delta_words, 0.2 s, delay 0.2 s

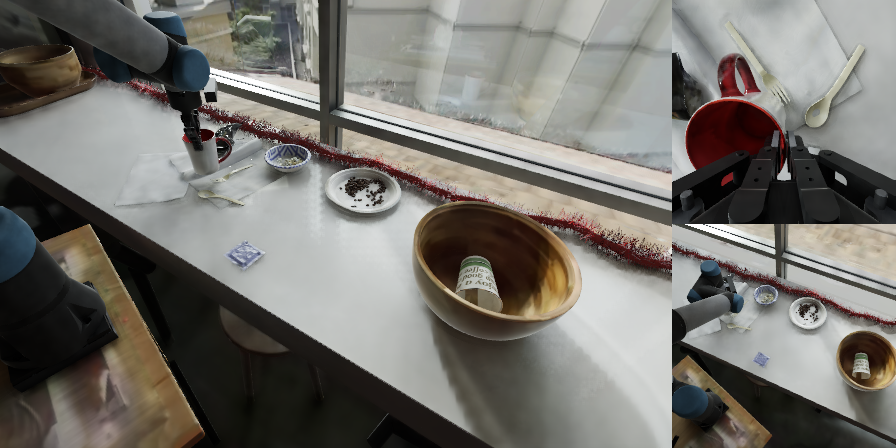R -369 444 812, -3 100 4, 24 5 -97, 5. Camera 589, 1 67 74, 100 -2 0

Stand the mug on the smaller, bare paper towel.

R left 139 up 2 near 4 tipaway 2 ccw 29 close 5
